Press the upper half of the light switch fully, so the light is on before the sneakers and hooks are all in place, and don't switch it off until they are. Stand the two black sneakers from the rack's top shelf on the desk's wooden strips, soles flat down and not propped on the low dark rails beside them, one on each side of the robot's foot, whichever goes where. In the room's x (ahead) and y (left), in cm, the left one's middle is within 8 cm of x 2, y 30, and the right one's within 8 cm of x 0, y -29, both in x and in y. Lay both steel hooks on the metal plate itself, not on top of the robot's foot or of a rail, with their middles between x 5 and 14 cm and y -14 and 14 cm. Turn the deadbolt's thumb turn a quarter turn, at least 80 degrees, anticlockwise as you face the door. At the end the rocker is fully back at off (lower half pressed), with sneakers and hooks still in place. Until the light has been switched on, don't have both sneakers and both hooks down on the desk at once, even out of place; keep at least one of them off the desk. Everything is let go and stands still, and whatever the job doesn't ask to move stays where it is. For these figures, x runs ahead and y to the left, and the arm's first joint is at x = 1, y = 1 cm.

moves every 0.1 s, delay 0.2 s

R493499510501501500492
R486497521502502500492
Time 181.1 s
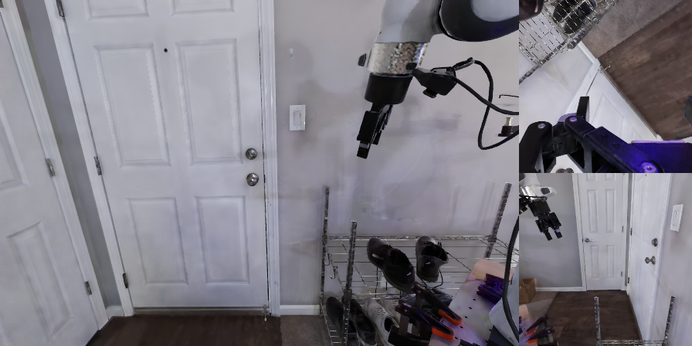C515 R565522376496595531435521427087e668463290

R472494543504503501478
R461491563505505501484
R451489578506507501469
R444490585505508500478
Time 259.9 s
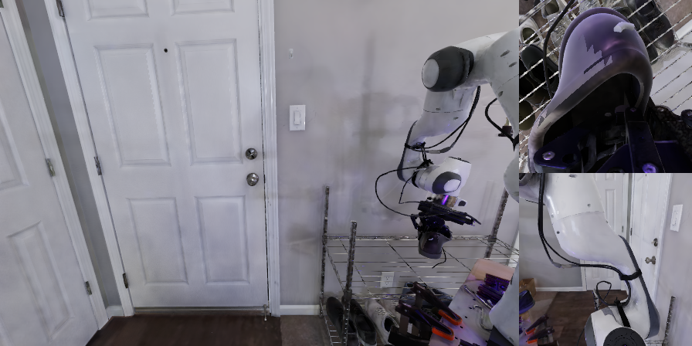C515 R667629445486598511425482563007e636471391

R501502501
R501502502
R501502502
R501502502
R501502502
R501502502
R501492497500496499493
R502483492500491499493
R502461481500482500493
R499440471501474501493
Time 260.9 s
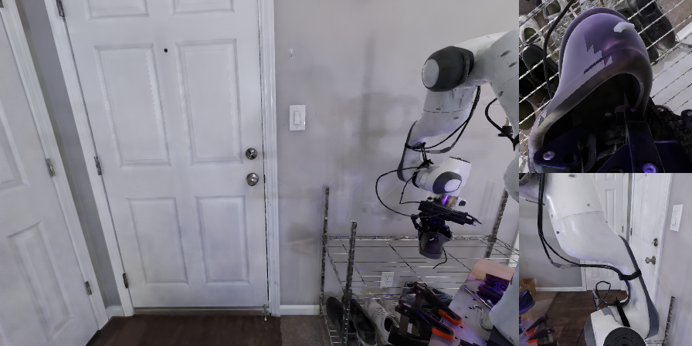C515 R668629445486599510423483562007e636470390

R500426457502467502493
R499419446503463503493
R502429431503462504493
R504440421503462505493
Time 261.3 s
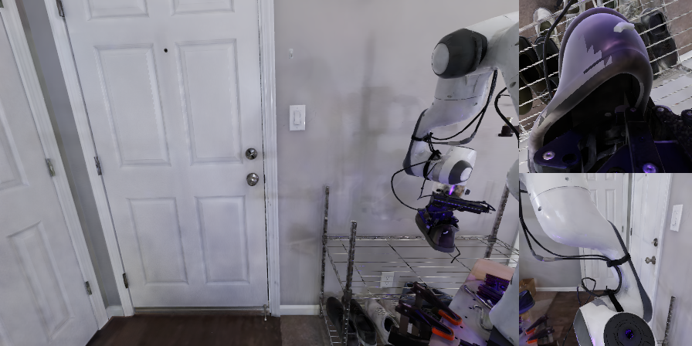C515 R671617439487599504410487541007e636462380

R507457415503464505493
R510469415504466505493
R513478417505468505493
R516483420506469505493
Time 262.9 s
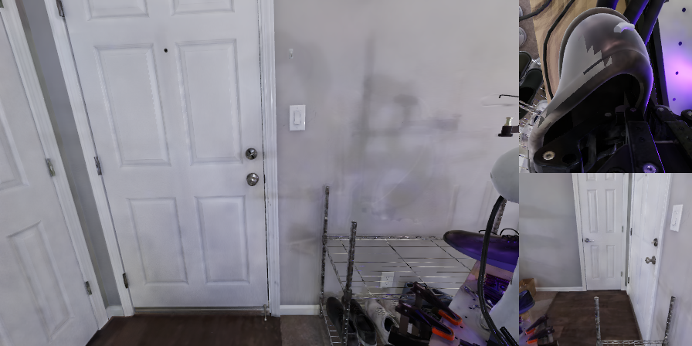C515 R690603362484598488417481447007e649446323

R508500507503499499493
R509499507504499499493
R508499505503499499493
R506499503
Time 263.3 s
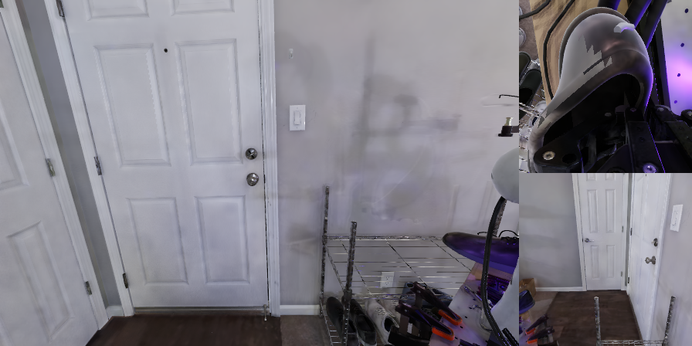C515 R690604362485598488418481447007e650446325

R504499502
hold
hold
hold
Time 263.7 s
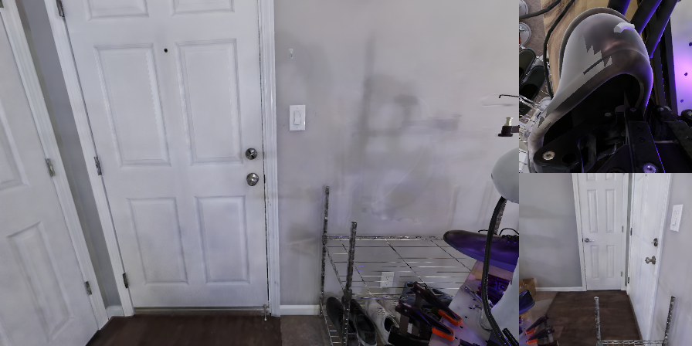C515 R692604364486598490418483446007e650446326

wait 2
R499506500
R499512500
R499516499
R499519497
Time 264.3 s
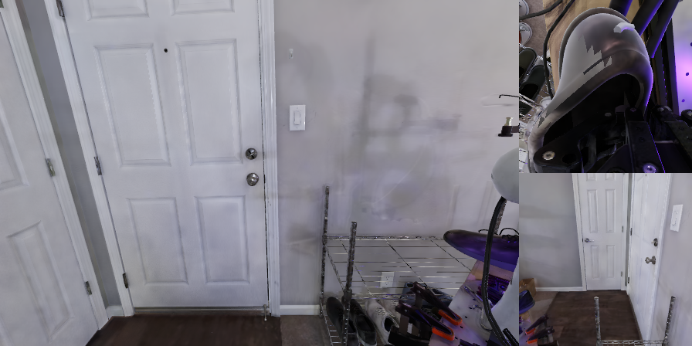C515 R692604364486599491418483446007e650446326

R499515495
R500510495
R500505495498499499518
R501501498500500500518
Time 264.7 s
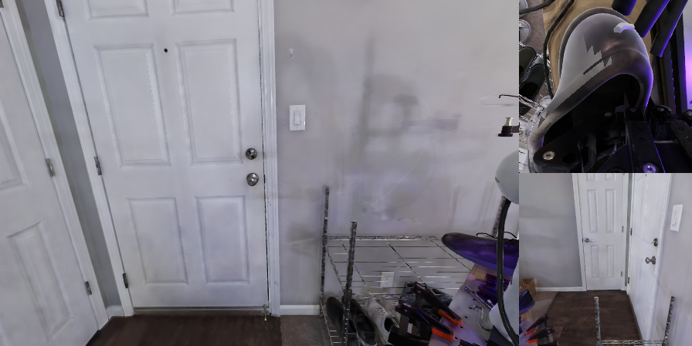C515 R691608365485599492418483446007e652446335

R500500499500500500517
R499501499500500500508
R499490500
R500480501
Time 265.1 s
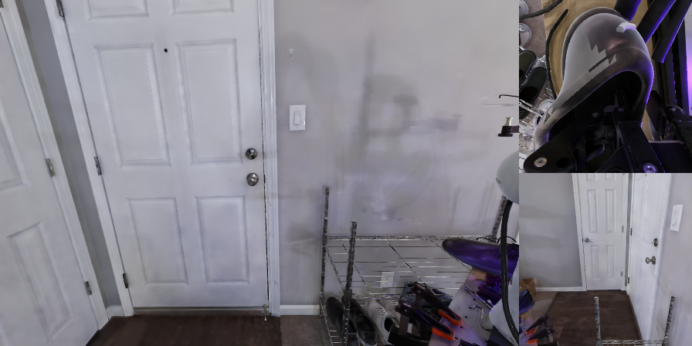C515 R692609364486599490418483445024e652446338

R502464503
R502450505501503502500
R496434511502504502500
R489423515503504501500
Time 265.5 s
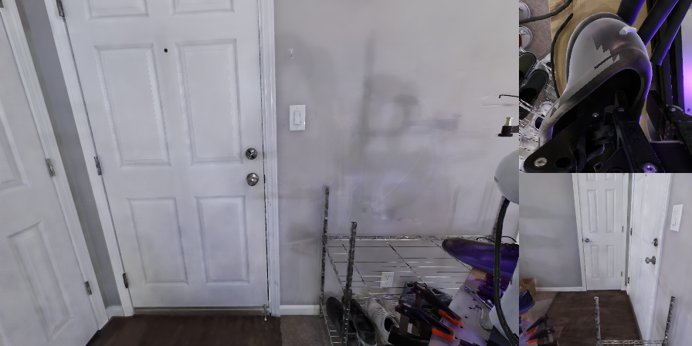C515 R693606364487598488420482443024e650446330

R464432523503504499495
R442445528502503498495
R423461530501503497493
R412472530500504498500
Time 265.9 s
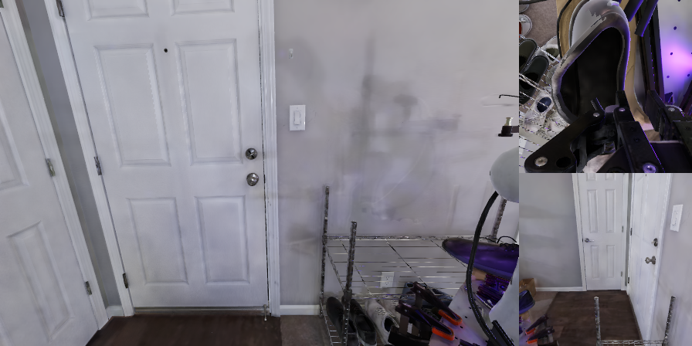C515 R690588371484598491419482444021e642448306

R408478531501505499494
R409480531501506498500e526526458
R411482532502507498495
R411483534503508498500e558519484
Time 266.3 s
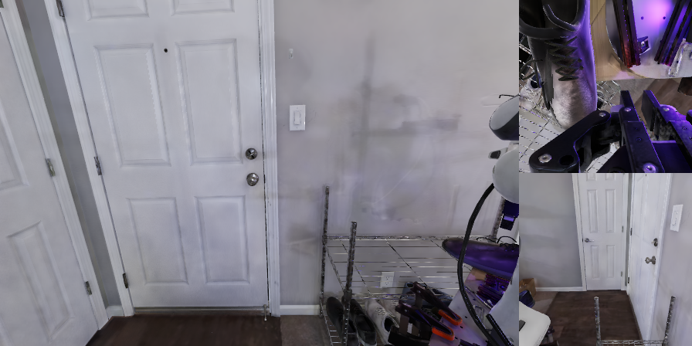C515 R666579383484599495419484444013e639454291

R414486535504509498500e547506505
R418488536505511497500
R420492539506513497500
R423495542506514496500
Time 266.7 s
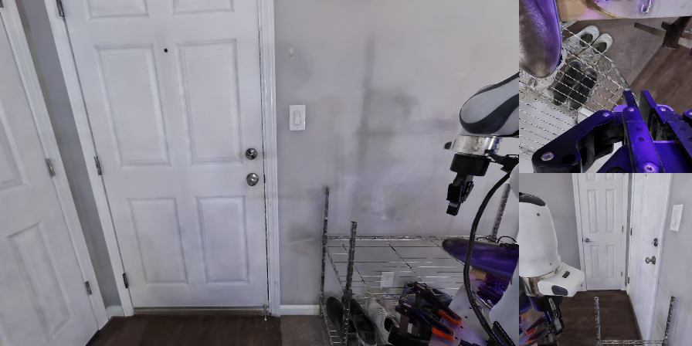C515 R639573396484599500416486447010e654458288

R425498545506515495500
R425499549506515494500
R424501551506515494495
R423503552506515494495
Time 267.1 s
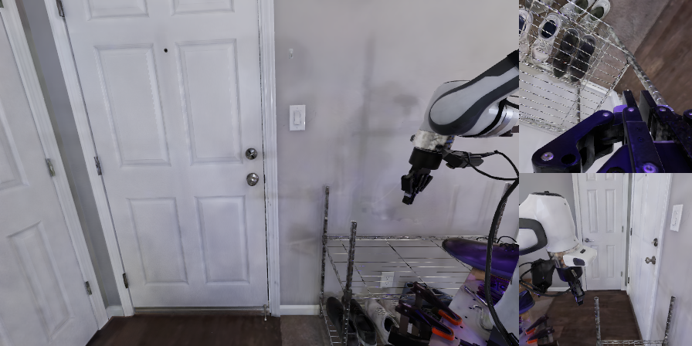C515 R615569409484598512410491456010e657454300

R422505553506516495495
R420506554506516495500
R418507554507516496500
R419507556507515496500
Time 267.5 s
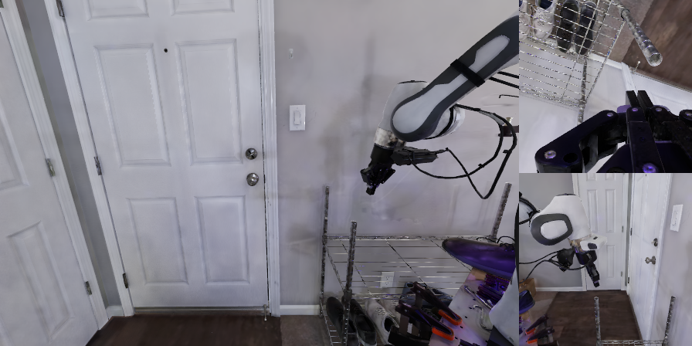C515 R592565424489596524405497468004e645446317

R421505557509516496496
R422503559510516496496
R422497560513516496500
R423492559515517496500
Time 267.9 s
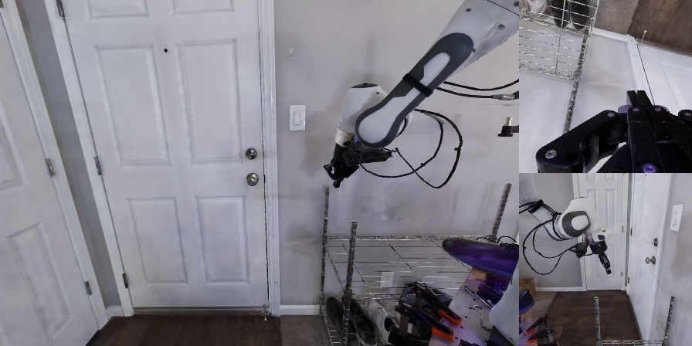C515 R571563437494594534402501480003e632444332

R428481559519518496500
R431472559523518496500
R440458556528517495500
R448447552532517495500
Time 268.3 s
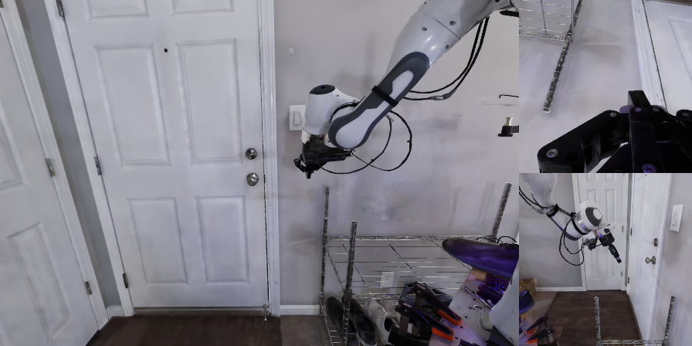C515 R546556456503586551400506495000e620448349

R462437545536515495500
R474429540538514495500
R483426535539513495500
R488425533540512495500
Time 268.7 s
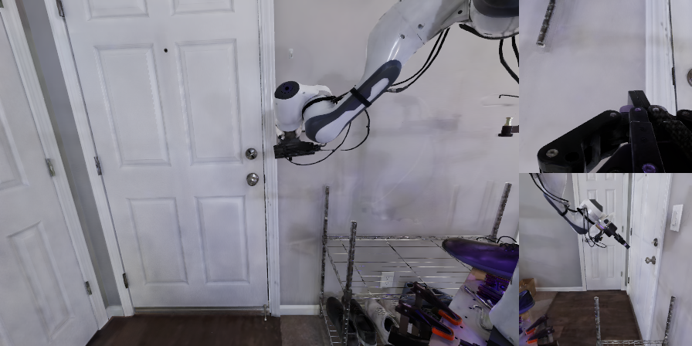C515 R532538470515565575401511511000e611452356

R494437533539513496500
R498449533539514497500
R504469535537516498500
R508483537536516499500
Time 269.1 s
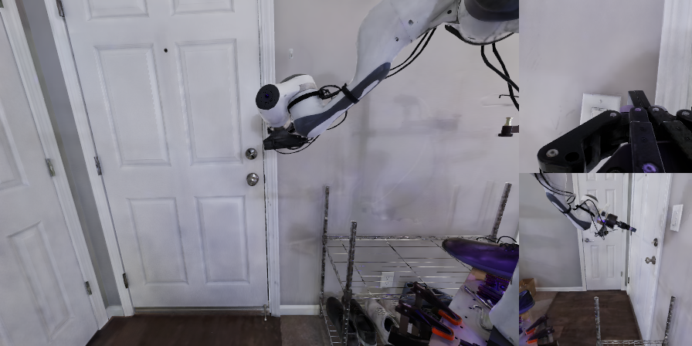C515 R531514480528531591404510527000e606455356

R508494535533515500500
R507498532530514501500
R502499524524511501500
R498498517520508501500
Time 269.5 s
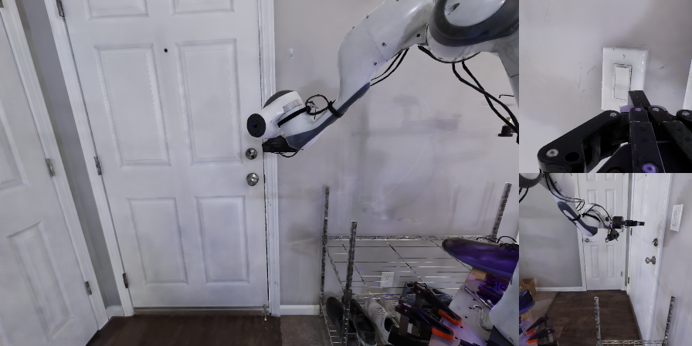C515 R536507490544500590410501544000e597461362

R493498509514504501500
R492499504510502501500
R491500500507500501500
R492500499506499501500
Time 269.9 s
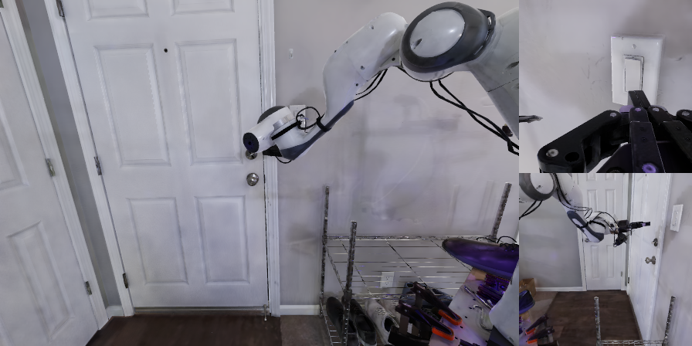C515 R539506495551487585414494551000e591469368

R493501498505499500500
R494502498505499500500
R495504498504499500500
R496504499
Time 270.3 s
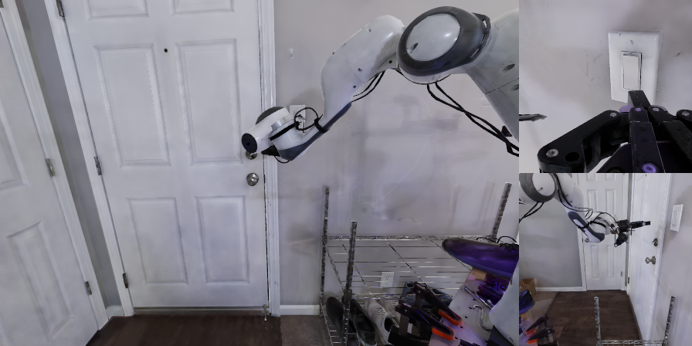C515 R538505495552485584415492551000e589470368

R498502500
hold
hold
hold
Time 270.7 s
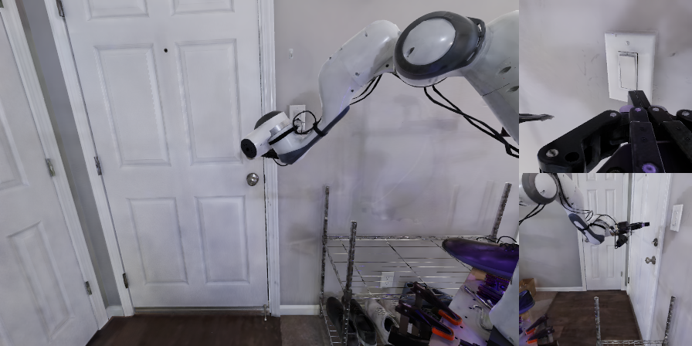C515 R537507495551482584414490550000e588471369

hold
hold
hold
R507498508
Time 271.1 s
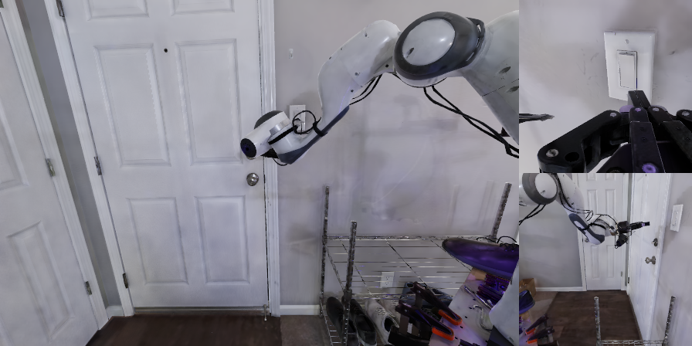C515 R536506495551482584414490550000e588472369

R512497516
R519494528
R523493537
R523493542
R523494544
R520494542
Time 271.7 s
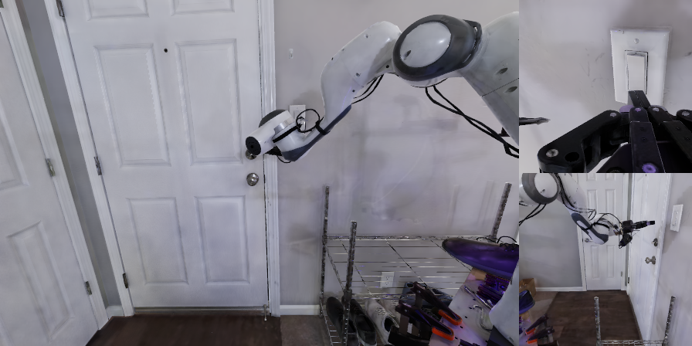C515 R543504502553481583415489552000e590472371

R517495540498498499500
R510498534498498499500
R503501528497498499500
R497503522497498499500
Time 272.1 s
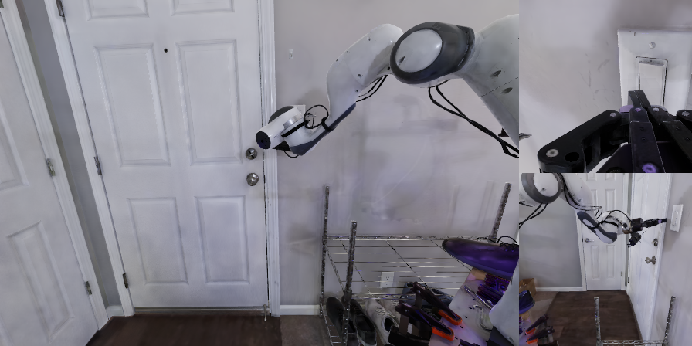C515 R551501513553481583415488552000e593472374

R494503518497498498500
R493503516497498498500
R494503515497498498500
R495502515497498498500
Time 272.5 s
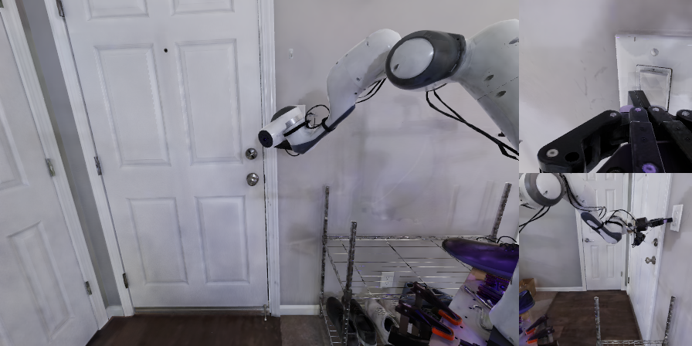C515 R553501518553482583415488552000e593474377

R495502514497498499500
R495502512498498499500
R495502510497498498500
R495503508497498498500
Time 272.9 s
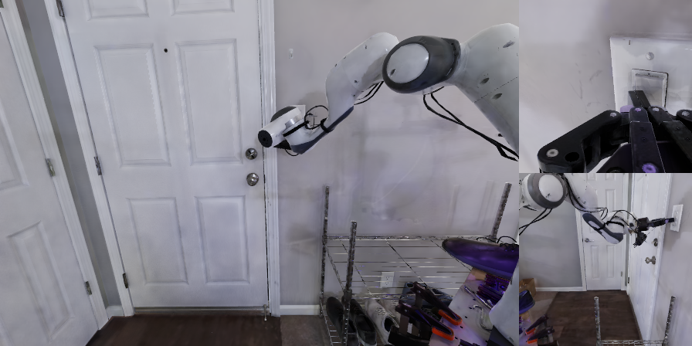C515 R553501520553482583415488552000e592476378

R495503508497498498500
R495503508497498498500
R495503508497498498500
R496503507498498499500
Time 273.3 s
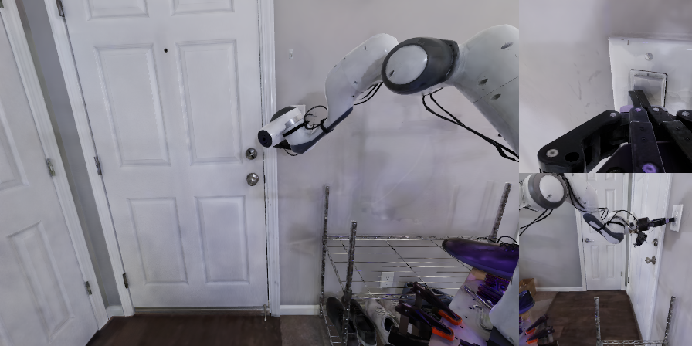C515 R553501520553481582415488552000e592476378

R497502506
R497502506
R497502506
R497502506
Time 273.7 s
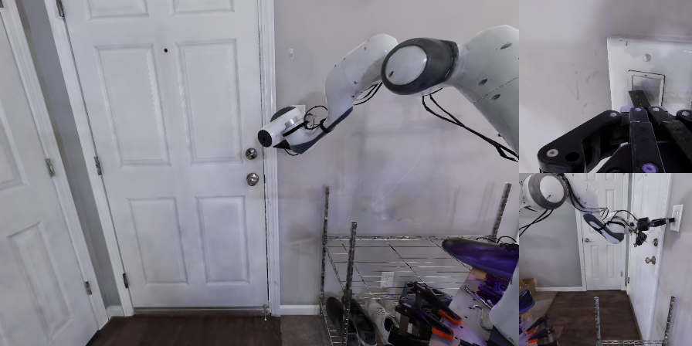C515 R552501520553482583415490552000e592476378

R497502506
R497502506
R497502506
R497502506
R497502506
R497502506
R497502497
R496502488
R485506472
R476509456
R469512440499499500525
R469512430500501501525
R477510430500502502540
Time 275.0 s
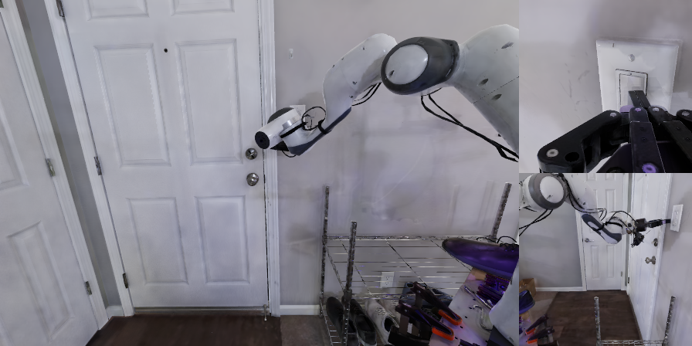C515 R546503517550482585414491549001e590476377

R484508435500503502539
R495505448500503503540
R502503459501503503532
R509501471501503503523
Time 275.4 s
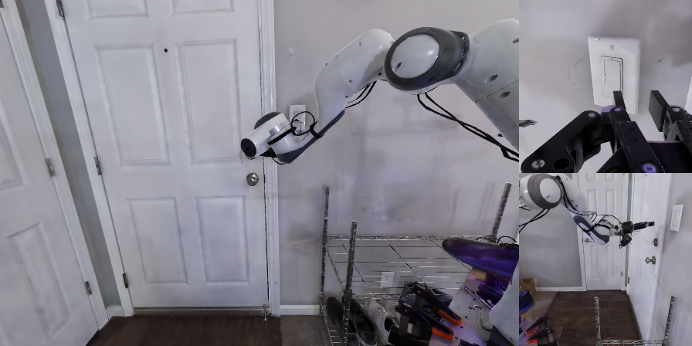C515 R533507501549482585413493549033e586475371

R513499479501503503514
R515499482501503503506
R515498483501503503500
R514498483501503503500
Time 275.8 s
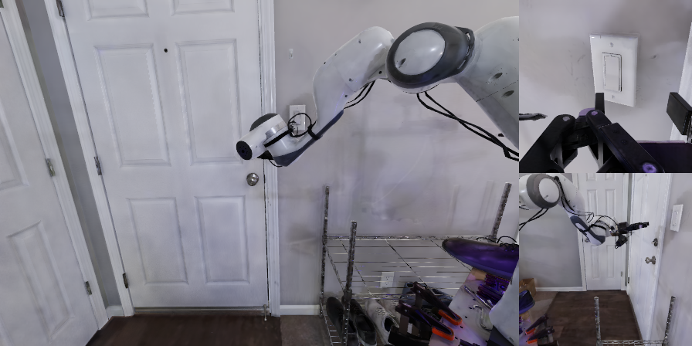C515 R531508496549482585413493549061e585475369

R514498483501502503500
R511500485
R508502488
R505504493
